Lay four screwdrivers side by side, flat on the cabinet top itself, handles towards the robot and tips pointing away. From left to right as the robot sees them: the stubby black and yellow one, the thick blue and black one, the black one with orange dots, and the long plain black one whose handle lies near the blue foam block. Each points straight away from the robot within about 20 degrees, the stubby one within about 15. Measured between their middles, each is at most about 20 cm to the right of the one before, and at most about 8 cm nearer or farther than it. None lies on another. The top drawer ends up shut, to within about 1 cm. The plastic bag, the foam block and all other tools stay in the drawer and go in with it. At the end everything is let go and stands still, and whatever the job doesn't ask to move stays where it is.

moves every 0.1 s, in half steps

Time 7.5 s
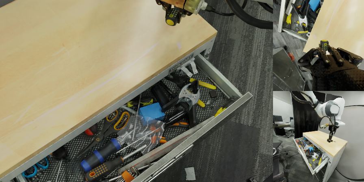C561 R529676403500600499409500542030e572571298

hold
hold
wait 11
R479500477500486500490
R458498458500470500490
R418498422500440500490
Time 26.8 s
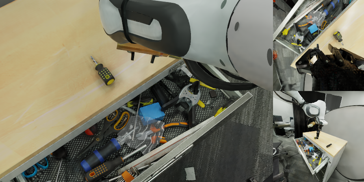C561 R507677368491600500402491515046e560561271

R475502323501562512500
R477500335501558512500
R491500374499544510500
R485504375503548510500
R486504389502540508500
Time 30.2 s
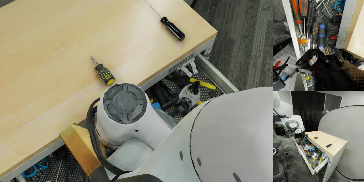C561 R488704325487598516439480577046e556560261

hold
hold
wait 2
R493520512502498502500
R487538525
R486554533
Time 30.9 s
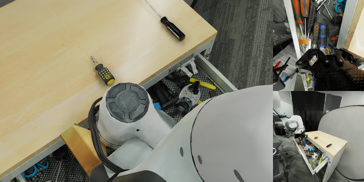C561 R488705324486598514439480576046e556561262

R484568539508498502500
R480572537508498500500
R480572533508500500500
R478566529506500500500
R477562527506500500500
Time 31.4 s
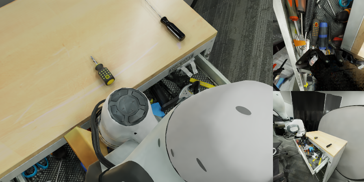C561 R488713327486598515438480576046e550565266

R481548523506500500500
R487538517506500500500
R491528511
R492520506
R492518508506500502460
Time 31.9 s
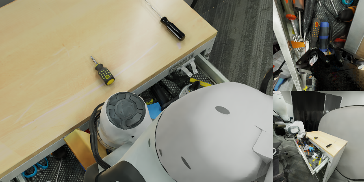C561 R487717327486598515438480576046e547568268

R494518508506500502460
R497518510504500500460
R497518510504500500469
R497518510504500500469
R497518510504500500469
R497518510
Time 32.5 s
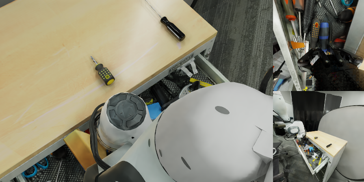C561 R487717327486598515438479576032e548568269

R497518510
R497518510
R497518510
R496510508498500506490
R494502508493500514490
R488492503483500523490
R486488503485500521490
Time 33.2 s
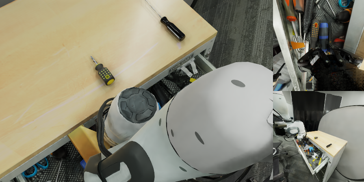C561 R487717327480597512439478577032e551567274

R482480497481500525490
R480478493487500521490
R459476478487500521490
R444476467487500519490
R427480450487500517490
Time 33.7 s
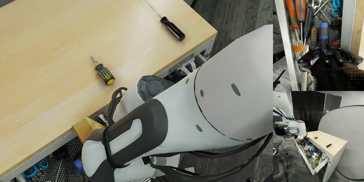C561 R482713324467594501442479579032e560567284

R417486440489500515490
R434494455493500510490
R450464473496500498490
R465432488501500488490
R484388501505500474490
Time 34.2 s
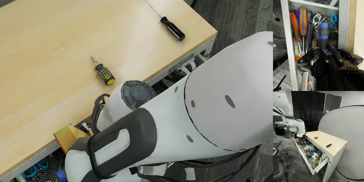C561 R474711317464593497442480579032e559566282

R500346504508500466490
R521322509510502459490
R526362507508504470490
R537368514508506468490
R537396514508506470490
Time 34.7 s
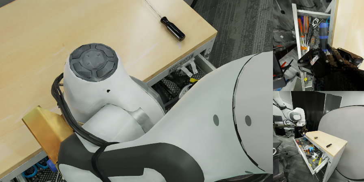C561 R474684319484599501436489576032e567556264

R533408516508506470490
R521436513507506478490
R515462509505506486490
R510482507505504490490
R510492507506504492490
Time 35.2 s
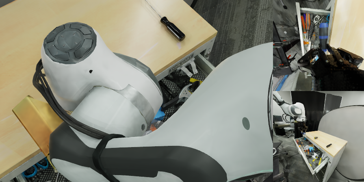C561 R476675320493600503435493576032e571554262

R508492508506504494490
R508492508504504494490
R506492506504504496490
R502492504
R500494502
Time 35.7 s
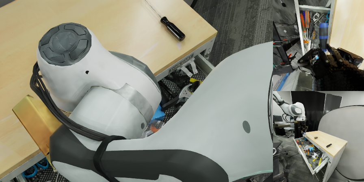C561 R477675321496600505437493577032e571554262

hold
hold
hold
hold
R507498522498484500490
R512498543496470500490
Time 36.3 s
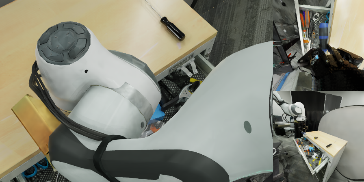C561 R477674321496600506436493577032e571554262

R521496587494442500490
R526494621492424500490
R526498647488408501490
R523504659488400501490
R515510661486396501490
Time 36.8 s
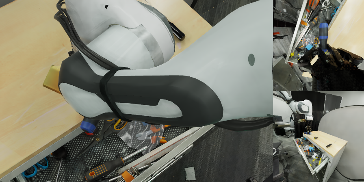C561 R487670344497600501406497534032e569556269

R511514662486394499490
R507514662486394499490
R503514662486392499490
R501520662486394499490
R499526664488396499490
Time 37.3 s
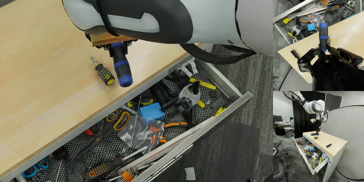C561 R494668372503600495405501469032e562566284

R489554639492418498490
R482578615494438500490
R472590578494462500490
R469590552496478502490
R470582538496486502490
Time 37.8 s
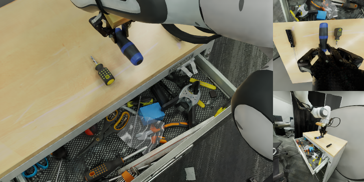C561 R494677387507600494418502443032e556579297

R476572531498490504490
R481554527498494504490
R487542523500494504490
R489530521500496506490
R491522519500496506490
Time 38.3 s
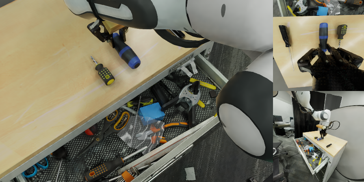C561 R492684389508599493419502442032e554585300

R491520517500496506521
R491520515500496506521
R491522515500496506521
R493522514500496506513
R495518510
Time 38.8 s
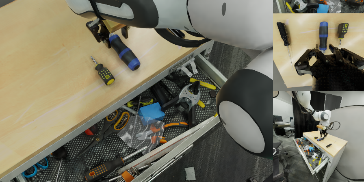C561 R491686391506600493420501440053e554586301

R496512506
R496504502
R496498498
R498494496
R500496496
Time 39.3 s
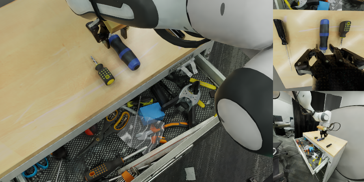C561 R490687392505600493420500440053e554587302

R502498496
R502498496
R502472496
R502446494
R502430454500526500500
R503420408498550500500
R502440356498576502488
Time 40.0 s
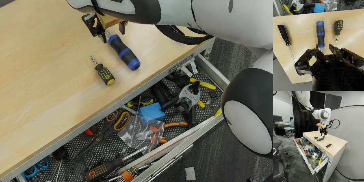C561 R488679389503600495413500451052e555582299

R504464318498592504488
R511486301500602506492
R523498292500608506500
R529502294502610506500
R533500296502612506500
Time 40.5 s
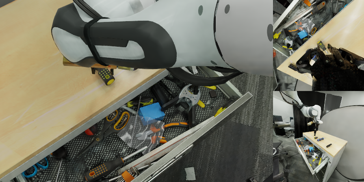C561 R484677358498600497401498510042e561565280

R531498298504612506500
R531496300504612506500
R532506306506610504500
R532514320508606502500
R531512370506576500500
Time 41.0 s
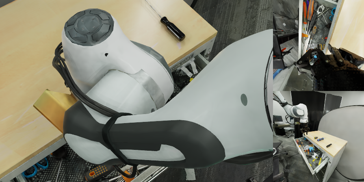C561 R484679325496600503428495569042e570555264

R527546402504560500500
R522578429504552502500
R520610459502538500500
R515632475502524500500
R508624492500514498500
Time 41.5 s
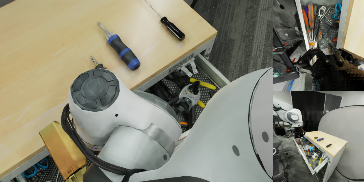C561 R486691314496600505446493584042e569555262

R502610502500510498500
R500572504500508498500
R498538506
R498512508
R498500508
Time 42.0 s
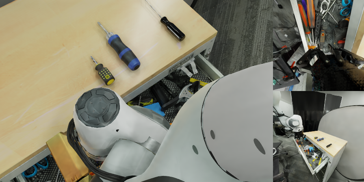C561 R486705313497600505448494585042e561559267

R500498506
R502500506
R504500504
hold
hold
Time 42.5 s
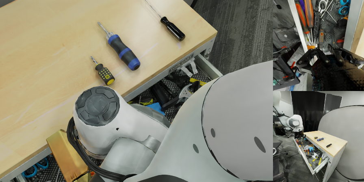C561 R486705314497600506449493586042e561559267

hold
hold
hold
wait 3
R496520506
R491540513500504500500
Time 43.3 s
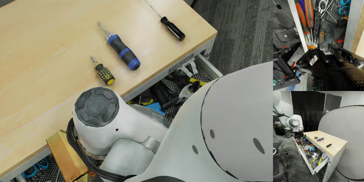C561 R486705314497600506450494586042e560560268

R489558513
R485568513
R485568511
R484562509
R484554509
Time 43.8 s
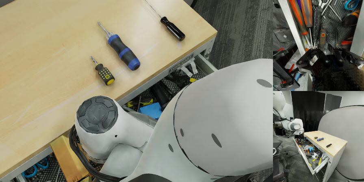C561 R486716315498600505451494587042e554565271

R486546509
R488534507
R492522502
R496512498
R498506496
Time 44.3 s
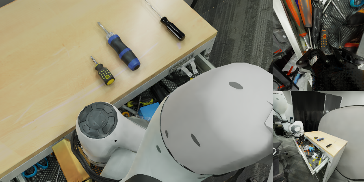C561 R486721315498600505451495587042e550568273

R498502496502502504460
R498502498502502504460
R500502498500502502463
R500502498500500502472
R500502498500500502472
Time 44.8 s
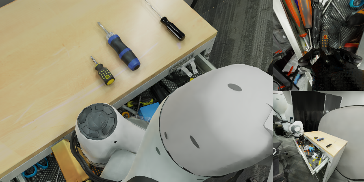C561 R485721315498600506451494587029e550568273

R500502498500500502472
hold
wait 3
R496490496497500510490
R492480494491500519490
R473466483485500527490
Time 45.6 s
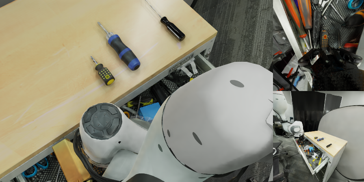C561 R484721314493600504452493588029e551568274

R457452474482500533490
R440448465484498529490
R430448460487498523490
R446458467493498514490
R461426482496498504490
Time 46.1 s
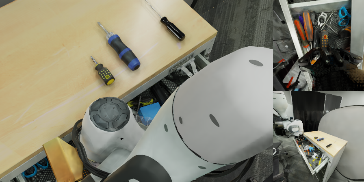C561 R475716309480598496453494588029e555567278

R476394497500498496490
R495356514503500486490
R507330522505500480490
R519318523507500476490
R527320525509500474490
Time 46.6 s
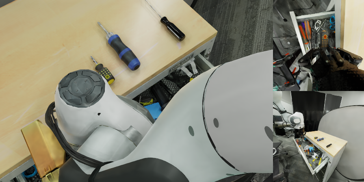C561 R472693311488599498452496587029e563559268

R529348520507500476490
R525376517507500480490
R519422509503500486490
R512458503501500490490
R508482500500500494490
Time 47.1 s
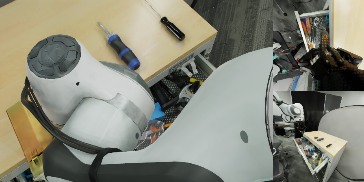C561 R475676314497600502451496587029e570554262

R506490498
R504490498
R504490498
R502488500
R500488500
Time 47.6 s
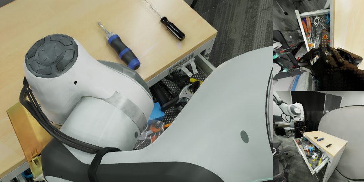C561 R476676314499600502451498587029e570554262

R500490500
R500494500
hold
hold
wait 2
R513500521500486500490
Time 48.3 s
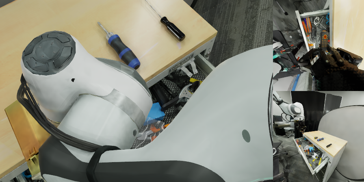C561 R476674314499600502451498587029e571554262

R522500545500472500490
R543500590498446498490
R559500625498426498490
R566500653496412500490
R567504663496404500490
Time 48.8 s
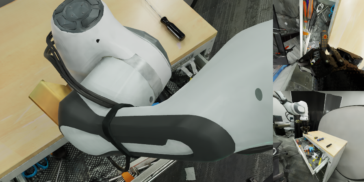C561 R486672333500600503422498563029e572555265

R561510663494400500490
R555514659492398500490
R549516660492398500490
R547518660492398500490
R547518664492396502490
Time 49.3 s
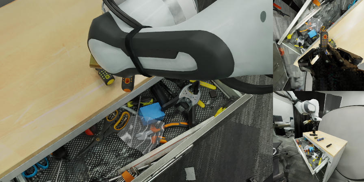C561 R501671360502600503401501511029e572558275

R547518666492396502490
R545524666492398502490
R541530666492402502490
R519554635492424502490
R500576608494446504490
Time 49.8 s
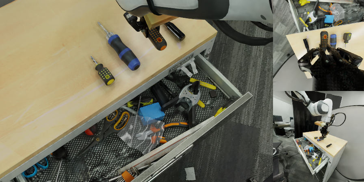C561 R514673390502600502414503449029e570567291

R482588571494468504490
R470588546496480504490
R470580534498488504490
R472570532500492506490
R480554529502494506490
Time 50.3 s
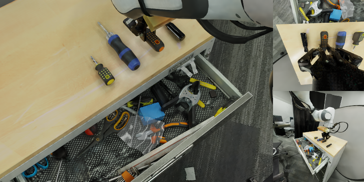C561 R512685395502600499419501442029e567575299

R485540527502494506490
R487528523502496506490
R489520521502496504490
R491518519502496504518
R491518517502496504518
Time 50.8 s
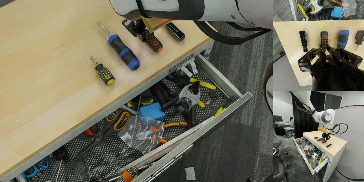C561 R511688397502600499419501441033e566577301

R491518515502496504518
R493518512500496504510
R497516510
R500512508
R500504504
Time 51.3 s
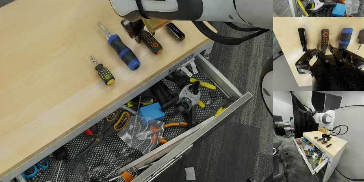C561 R510690398501600500420500440047e566579303

hold
R498496498
R498496496
R500496496
R502470496
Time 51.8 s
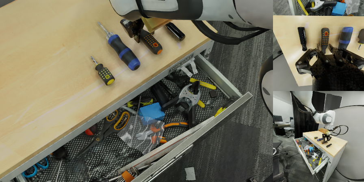C561 R510690399500600500420500440047e566579303

R504442496
R522418463
R542402428500500500500
R571430376500500500460
R595464333498500500460
